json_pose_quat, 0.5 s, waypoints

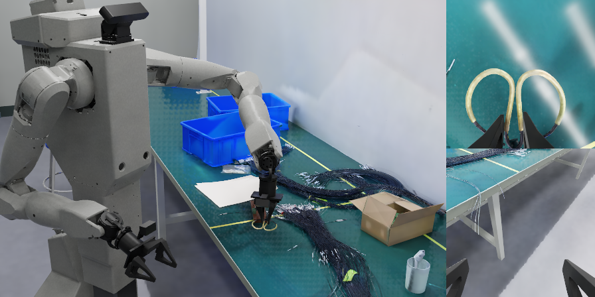R 453 -260 117, 93 -2 -36, -1 -100 3, 89. L 526 206 81, 5 -15 -99, -95 -31 0, 18. Base. Camera 1238 -1206 915, -50 80 -34, 85 53 0
{"right": {"position": [0.453, -0.260, 0.117], "rotation": [0.016, 0.825, 0.003, 0.564], "gripper": 0.089}, "left": {"position": [0.526, 0.206, 0.081], "rotation": [0.047, 0.807, -0.585, 0.064], "gripper": 0.018}, "base": [0.000, 0.000, 0.000]}

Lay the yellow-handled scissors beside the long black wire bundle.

{"right": {"position": [0.453, -0.260, 0.116]}, "left": {"position": [0.576, 0.253, 0.072], "rotation": [0.035, 0.834, -0.547, 0.062], "gripper": 0.000}}
